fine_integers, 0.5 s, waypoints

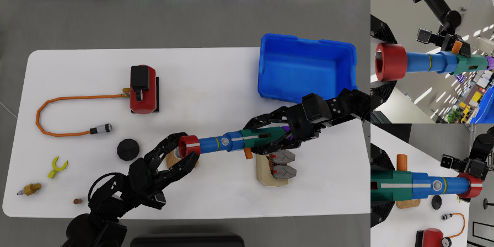R 439 -163 202, -16 78 -61, 98 19 0, 46. L 411 -7 271, 52 -79 32, 81 34 -47, 56. Camera 302 -1 849, 27 1 -96, 0 -100 -1
43851,-16297,20208,-14789,-18004,-7302,4586,41053,-657,27089,3163,13147,-13011,5593

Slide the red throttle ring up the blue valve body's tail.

43827,-16302,20191,-14786,-18012,-7296,3504,41695,-3457,26087,3160,13150,-12988,4528
